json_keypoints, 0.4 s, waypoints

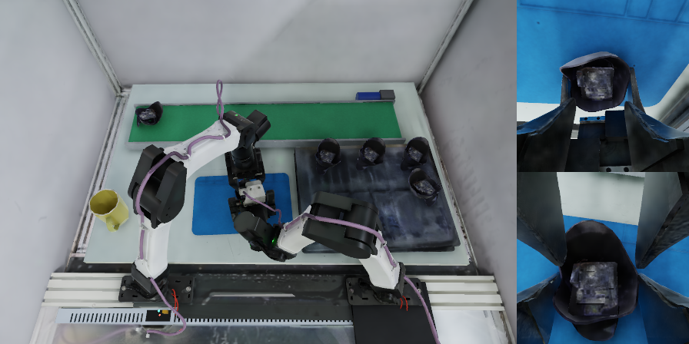R 268 59 32, 95 21 -24, 22 -98 2, 76. L 281 61 83, 2 -5 -100, 17 -98 5, 50. Camera -173 9 950, 50 2 -86, 1 -100 -2
{"right": {"points": [154.2, 33.7, 61.0, 257.2, 105.7, 30.6, 278.4, 11.8, 32.6]}, "left": {"points": [278.6, 66.7, 202.4, 287.0, 26.4, 84.4, 275.0, 95.4, 80.8]}}

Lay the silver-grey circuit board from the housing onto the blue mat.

{"right": {"points": [153.6, 32.8, 56.4, 258.0, 97.8, 25.4, 276.3, 17.8, 27.8]}, "left": {"points": [276.7, 68.4, 200.6, 283.9, 29.7, 81.9, 271.6, 99.2, 79.5]}}
